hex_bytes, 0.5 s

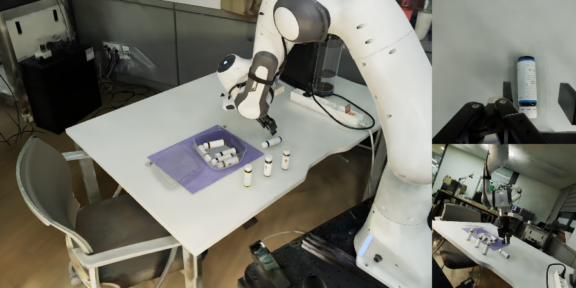R 190 756 1170, 46 84 27, 50 1 -87, 50. Camera 836, 0 58 82, 100 0 0

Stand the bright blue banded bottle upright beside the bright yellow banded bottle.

8047EC85B7E87DC8006DC
